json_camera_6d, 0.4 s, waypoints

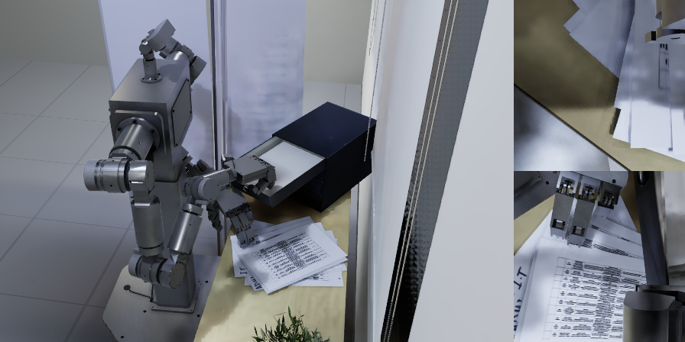R -33 53 1853, -11 68 73, -98 6 -20, 93, tips -59 -42 149, -89 -149 147, -64 -168 144, -6 -90 64. L -91 224 2046, -11 84 54, 83 38 -41, 94, tips -60 63 142, -80 167 130, -59 194 128, -11 105 32. Camera 1374, 0 -83 -56
{"right": {"position": [-0.033, 0.053, 1.853], "rotation": [0.179, 0.735, -0.655, -0.977, 0.056, -0.204], "gripper": 0.093, "thumb": [-0.059, -0.042, 0.149], "index": [-0.089, -0.149, 0.147], "middle": [-0.064, -0.168, 0.144], "ring": [-0.006, -0.090, 0.064]}, "left": {"position": [-0.091, 0.224, 2.046], "rotation": [0.548, -0.400, 0.735, 0.829, 0.376, -0.414], "gripper": 0.094, "thumb": [-0.060, 0.063, 0.142], "index": [-0.080, 0.167, 0.130], "middle": [-0.059, 0.194, 0.128], "ring": [-0.011, 0.105, 0.032]}}

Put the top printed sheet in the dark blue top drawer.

{"right": {"position": [0.121, 0.046, 1.804], "rotation": [0.118, 0.844, -0.522, -0.947, 0.255, 0.197], "gripper": 0.096, "thumb": [-0.059, -0.042, 0.149], "index": [-0.089, -0.150, 0.147], "middle": [-0.064, -0.168, 0.144], "ring": [-0.006, -0.090, 0.064]}, "left": {"position": [-0.091, 0.224, 2.046], "rotation": [0.548, -0.400, 0.735, 0.829, 0.376, -0.414], "gripper": 0.096, "thumb": [-0.060, 0.062, 0.142], "index": [-0.080, 0.167, 0.130], "middle": [-0.059, 0.194, 0.128], "ring": [-0.011, 0.105, 0.032]}}
